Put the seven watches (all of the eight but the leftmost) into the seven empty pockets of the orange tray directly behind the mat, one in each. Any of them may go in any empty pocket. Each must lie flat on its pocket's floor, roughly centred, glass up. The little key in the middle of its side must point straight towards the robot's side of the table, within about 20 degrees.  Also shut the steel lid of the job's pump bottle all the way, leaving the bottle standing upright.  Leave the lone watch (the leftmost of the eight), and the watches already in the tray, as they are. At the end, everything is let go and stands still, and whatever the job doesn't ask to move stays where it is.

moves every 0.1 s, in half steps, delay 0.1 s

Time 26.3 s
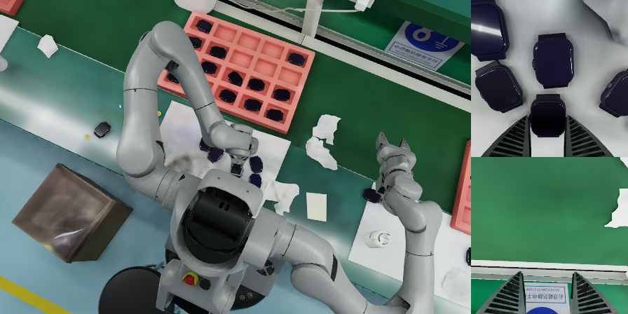C576 R624808340528569567407501538061e596767211 L504845342503598521403498523045e459709375

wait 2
L500484500
L500466500
L518458522501514496490
L534456544502526491490e454416483
L552458566504536485490e441410477
L563456581506544484490
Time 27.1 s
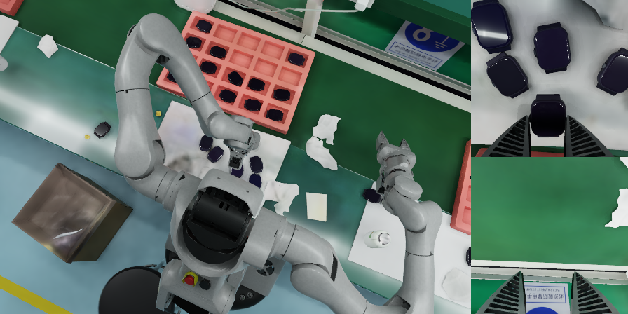C576 R624808340528569567407501538061e596767211 L511836350513597520409503542044e450697373

L564460583506548484490
L559464582507550485490
L557468585507554485490
L555472587507558488490
L548480589508562491490
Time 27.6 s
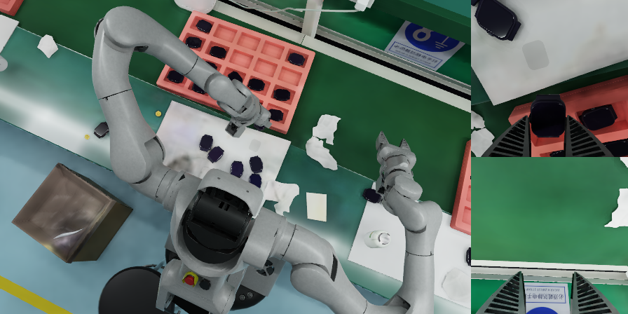C576 R624808340528569567407501538061e596767211 L525829368532594514437510577044e441688369

L544488588509564492490e502508504
L538496586509560495490e515518510
L536506579507558498490
L536512579507556501490
L539514579507554501490
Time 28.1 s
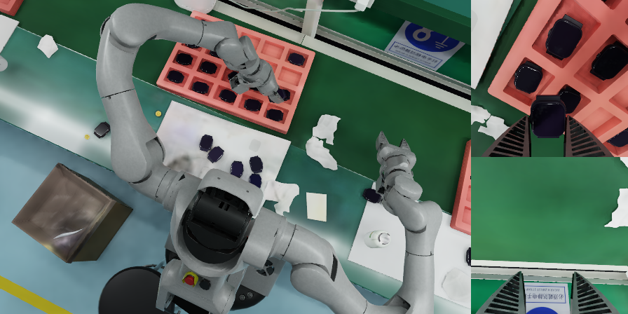C576 R624808340528569567407501538061e596767211 L538827393542591499494504600044e448691370

L540518580507552501490
L546520582508552499490e581560512
L541520573507546501490
L533520558504538501490
L522516539504526501490
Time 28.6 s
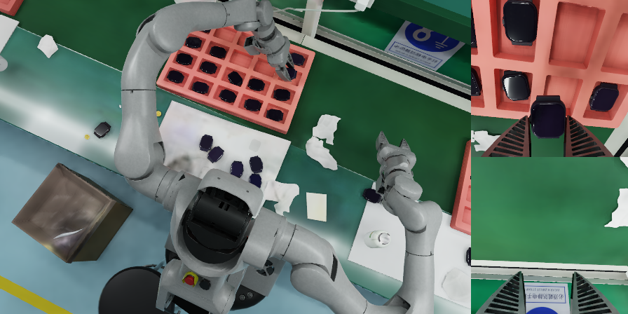C576 R624808340528569567407501538061e596767211 L548830411540591489531498595044e463700372

L512514523502516501490
L504508508500508503490
L499506502
L496504499
L494504501
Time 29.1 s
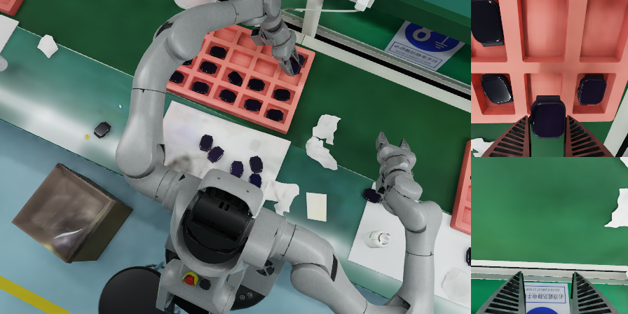C576 R624808340528569567407501538061e596767211 L550831414539591487538497593044e470707371

L494502501
L494502501
hold
L497500500500500500504
L500500500500500500490
L500500500500500500493
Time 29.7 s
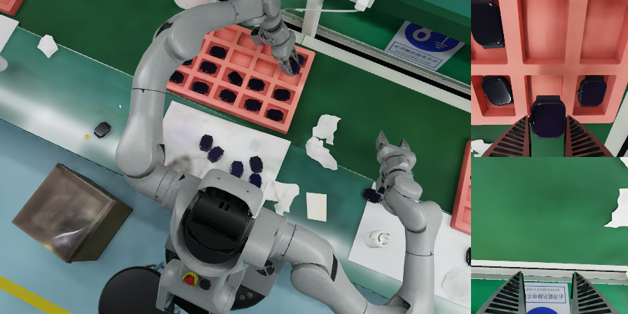C576 R624808340528569567407501538061e596767211 L549831414539591487538497592044e470707372

L500500500500500500493
L498512496500500500493
L497524495
L497534495
L498538496
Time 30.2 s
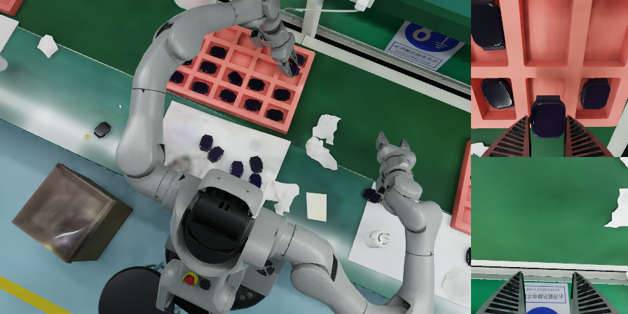C576 R624808340528569567407501538061e596767211 L549835413539591486538498592044e470708372

L500534497
L500528500
L502520501
L502514501
L503506503501502498514
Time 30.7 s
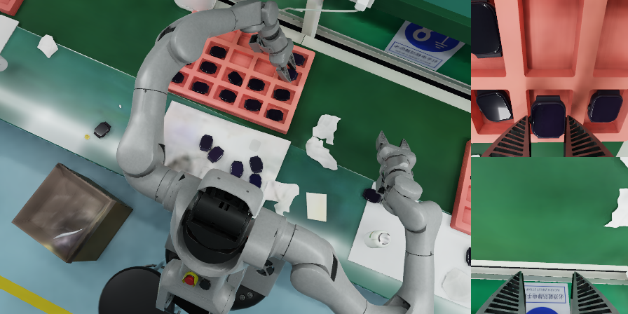C576 R624808340528569567407501538061e596767211 L548841412539591486538498592046e471712372

L502502504501502498510
L502502501500500500506
hold
hold
hold
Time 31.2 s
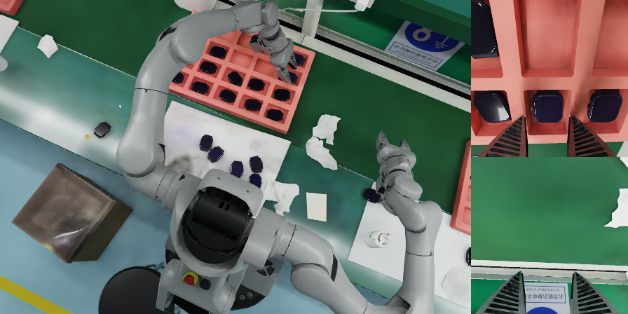C576 R624808340528569567407501538061e596767211 L549841412539591486539498592053e470710372

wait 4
L500484497
L499470494
L496464473503492500500
L490464453506484502500
L473466426506478508525
L463470407508476512525
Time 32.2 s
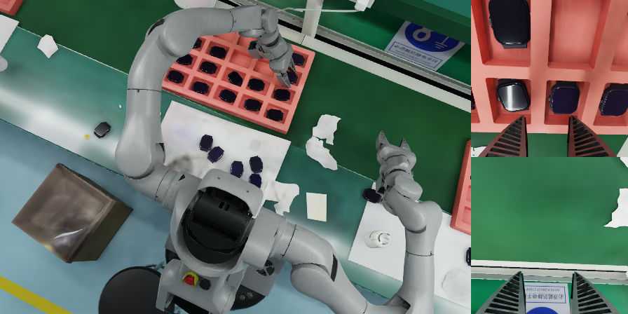C576 R624808340528569567407501538061e596767211 L546836402537592492528497596064e465701371

L451476392509476518513
L444484392509478523500
L436492393508482528500
L433498393508486528500e518476481
L433500393507490529500e532484480
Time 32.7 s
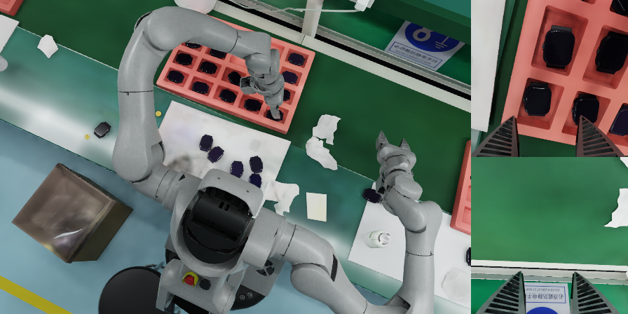C576 R624808340528569567407501538061e596767211 L531833373518598504508495599076e464687365

L430506390503492531500
L430508390503498531500
L431506392505502532500
L427506391503506534500
L424506394500510534500e576510451
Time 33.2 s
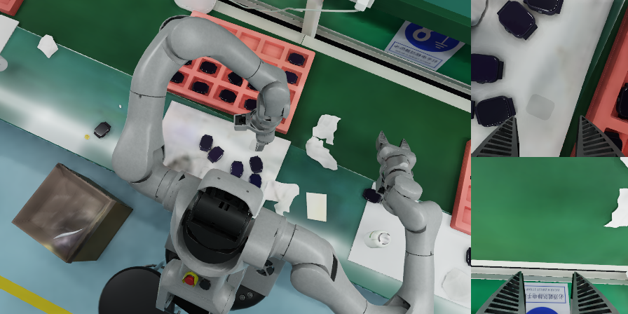C576 R624808340528569567407501538061e596767211 L512835343489599504505496600076e478685357

L427506403499514533500e570518456
L432508413499516530500
L450506441501512521500
L467504465501510514500
L486500486501506506500e510514500
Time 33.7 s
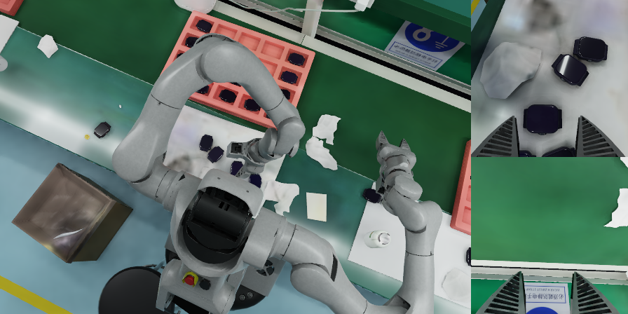C576 R624808340528569567407501538061e596767211 L497835325467594505515500599076e492687347

L498500496e498510512
hold
hold
hold
hold
hold
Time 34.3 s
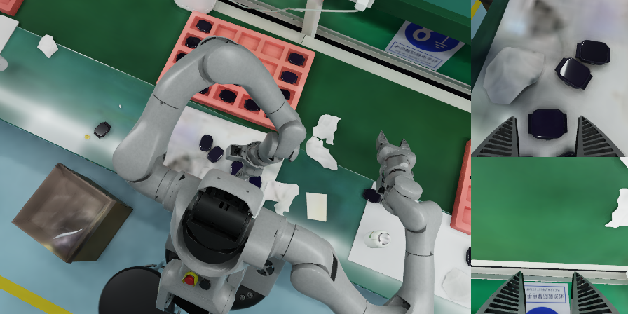C576 R624808340528569567407501538061e596767211 L497835324467594506516500599076e493689347

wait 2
L497510500
L494522501500498500500
L497534503
L500538503
L503534503e502540523
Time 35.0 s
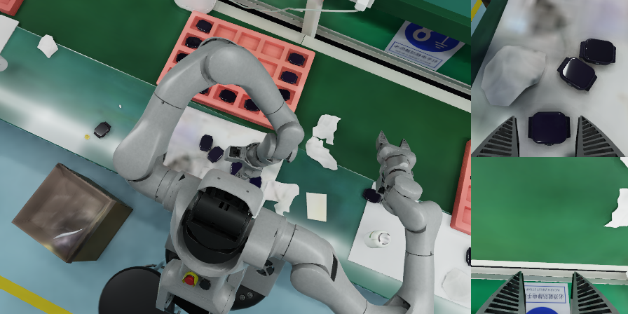C576 R624808340528569567407501538061e596767211 L495840324466594505515500599076e494693349

L505528504e498538524
L503520500
L502512501
L503508505501500498475
L505504507501500498475
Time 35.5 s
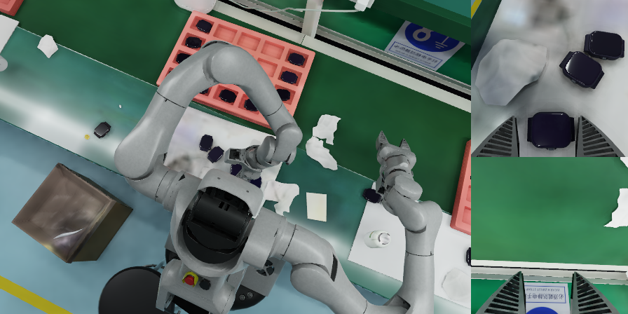C576 R624808340528569567407501538061e596767211 L495844324466594505515500599060e494698351

L503504505501498498490
L505502504501498498495
L503502503501500498494
L503502503500500500494e498508506
L503502503500500500505e498508506
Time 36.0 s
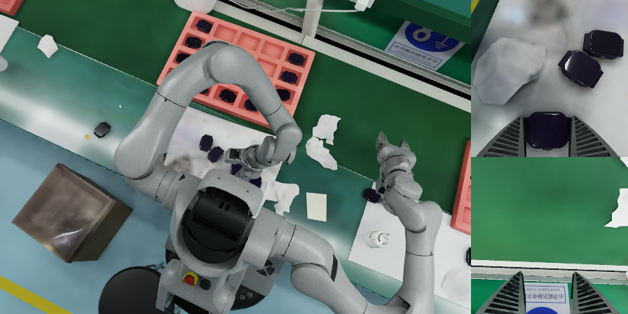C576 R624808340528569567407501538061e596767211 L495844324467594505515500599058e494698352

L502502504
L503502503
L503502503
L502502504
L503502503
L503502503
L503502503
L502484504
L502468504
L506450536509514492500
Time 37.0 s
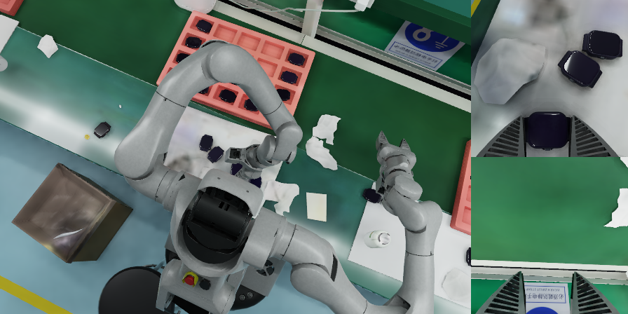C576 R624808340528569567407501538061e596767211 L496841325468594506517499599058e491695353

L511442569518530484500
L517448602525546479500e448448516
L520456620530554476500e442462527
L520468623532556477500
L523472620531554481500
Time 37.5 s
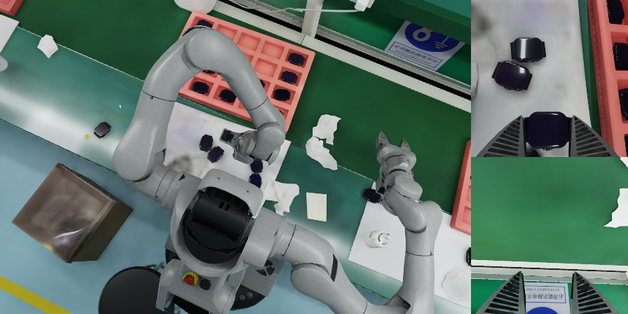C576 R624808340528569567407501538061e596767211 L501831349493593535550473582058e482687356

L521480616530554489500
L523486610530554491500
L521494595524548496500
L518498579518544500500
L511502569513536503500
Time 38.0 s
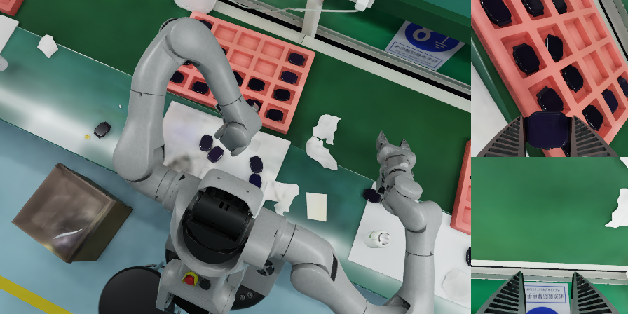C576 R624808340528569567407501538061e596767211 L510827379524581554579452538058e473687362

L505504556509530508500e485476493
L506504552508528509500e511450465
L524494553508530506500
L524494562508534512500
L527496568509538515500
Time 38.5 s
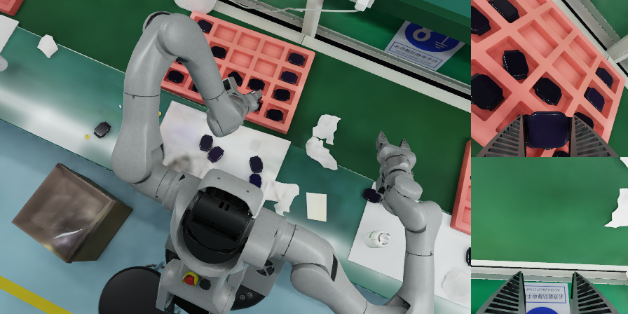C576 R624808340528569567407501538061e596767211 L513829392530580551589457514058e472682359

L535496583508542522500
L539500591506544528500
L541500596503546534500
L537504593502542538500
L534504582501536537500
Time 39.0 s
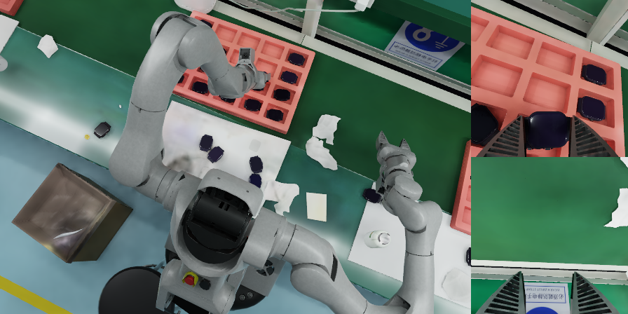C576 R624808340528569567407501538061e596767211 L523831416526587542595484474058e483679349

L530506571500530534500
L519508546500520526500
L511508527499512517500
L503506513499506507500e498512512
L498502506e491502511
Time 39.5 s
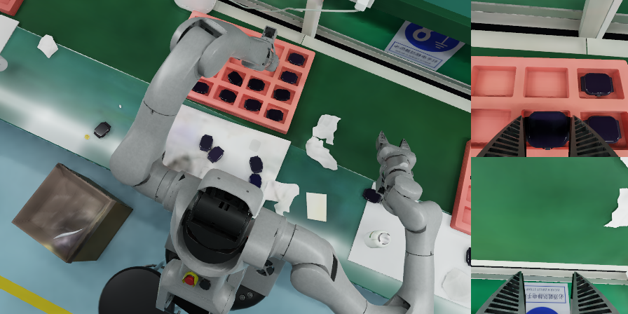C576 R624808340528569567407501538061e596767211 L527832425517591539592499461058e488684348

hold
hold
hold
hold
hold
hold
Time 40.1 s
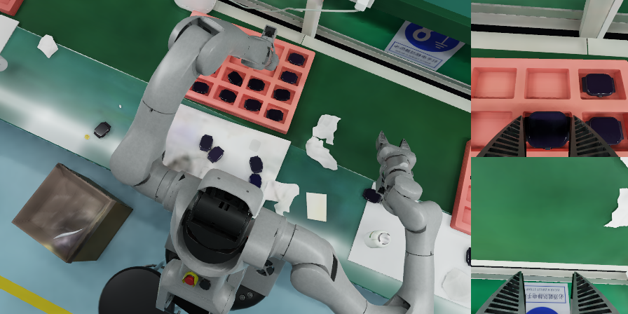C576 R624808340528569567407501538061e596767211 L527832426517591539592499461058e488685349

hold
L500512497
L500522497502502501500
L498532496
L500536497
L498534499
L502526501
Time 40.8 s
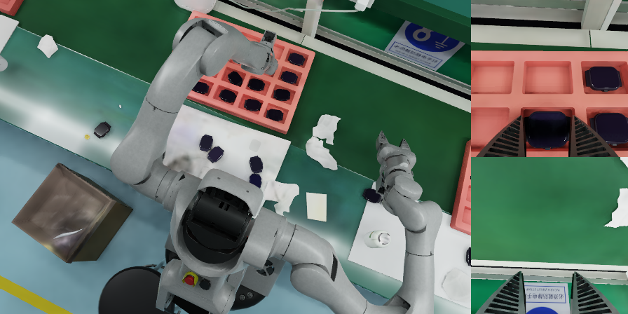C576 R624808340528569567407501538061e596767211 L527839425517591539592500460058e489688350

L502518501
L502510504
L502504504500500500514
L502500504500500500505
hold
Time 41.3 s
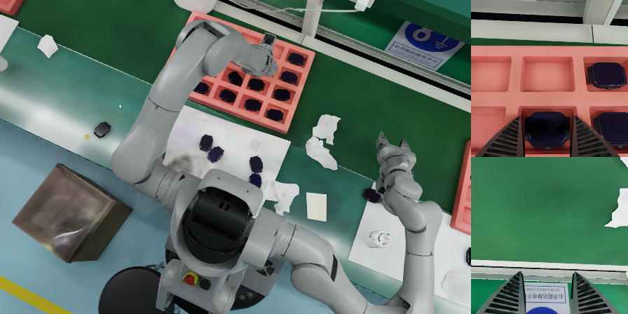C576 R624808340528569567407501538061e596767211 L527841425517591539592500460065e490691351

hold
hold
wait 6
L501482498
L501466498
L498454465501494498500
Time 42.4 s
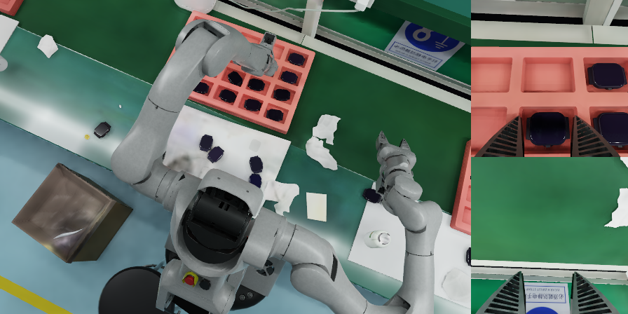C576 R624808340528569567407501538061e596767211 L527839425517591539592500460063e490688349

L493452430504488498500
L486458400508482499500
L482466384510476500500
L476476374507476501500e494462464
L475480376507476501500e492476481
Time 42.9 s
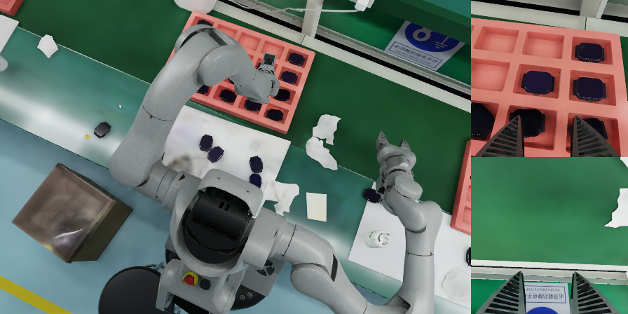C576 R624808340528569567407501538061e596767211 L525831394510589545598500478063e491677338

L472488376506472499500
L472496373502472501500
L472504371496474502500
L475508370493474499500e513532521
L479514369486474499500e509540536
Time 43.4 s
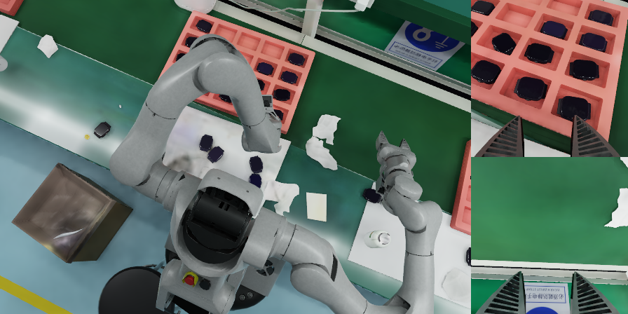C576 R624808340528569567407501538061e596767211 L520830363502590544600498500063e492678337

L478520366478472498500
L485522376474476497500
L488524392471480497500
L491518423476484498500e492506516
L494512451483490499500e493494502
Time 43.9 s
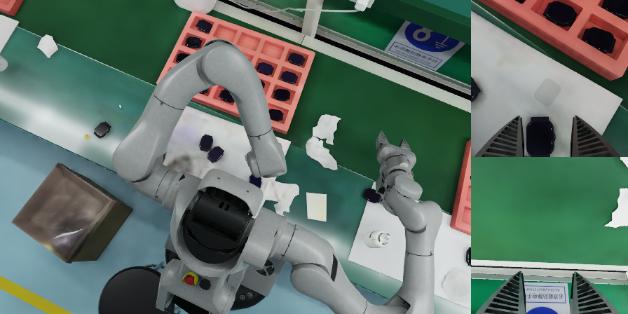C576 R624808340528569567407501538061e596767211 L516835333496597523598499520063e492685345

L502502481493496499500
hold
L497498503
L496498502
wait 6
L496512499
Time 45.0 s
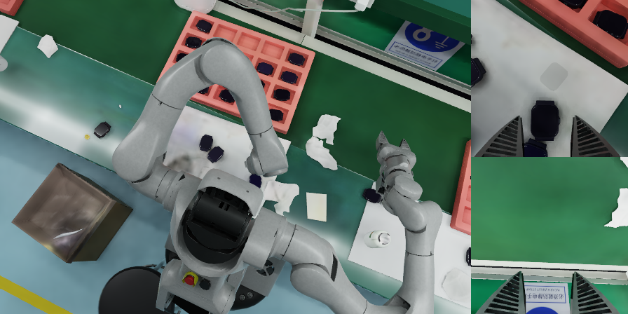C576 R624808340528569567407501538061e596767211 L516836331496598520598499522063e492686345

L493522499500502500500
L493530499
L497534497
L501530498
L506526499
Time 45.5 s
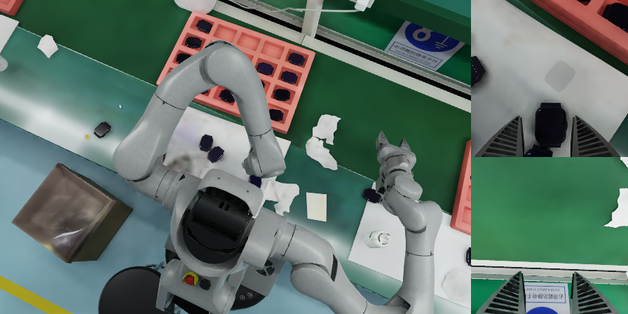C576 R624808340528569567407501538061e596767211 L513843331495598520598500522063e494689346

L508518499
L508512499
L507506501500502497474
L507504501500502497474
L504502498501502498490
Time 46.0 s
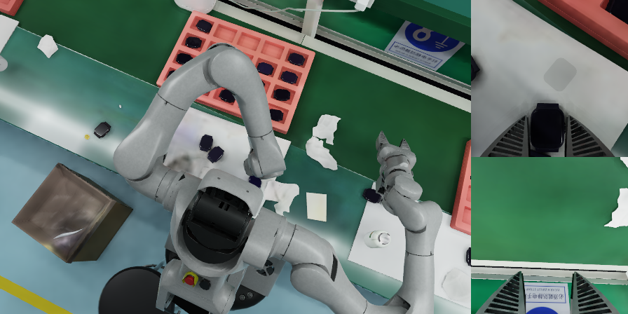C576 R624808340528569567407501538061e596767211 L514844331496598520598500521044e495691346

L506502499501502498494
L504502501500502500494
L506502499498502499494
L504502498498500499504
L504502498
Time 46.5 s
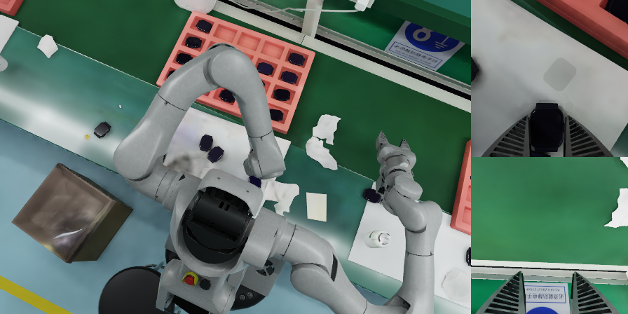C576 R624808340528569567407501538061e596767211 L514844331496598520598500521044e494690347

L504502498
L504502498
L504502498
L504502498
L504502498
L503502500
L503486500
L506468499
L502460520498478496500
L494460542496456492500
L498466563496438486500
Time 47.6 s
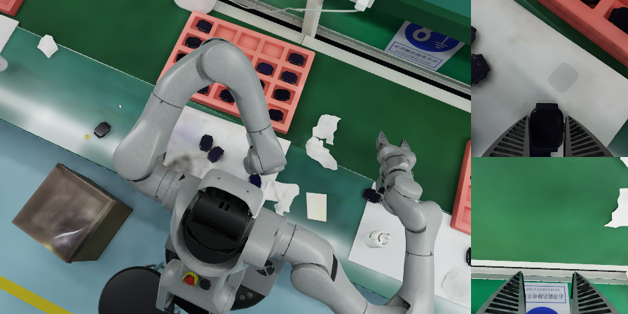C576 R624808340528569567407501538061e596767211 L512838333495598517594499535044e488687350

L500472572496428483500e418476549
L499478577496424483500e420478540
L509478577498424480500
L506482580500424482500
L505484579501424483500
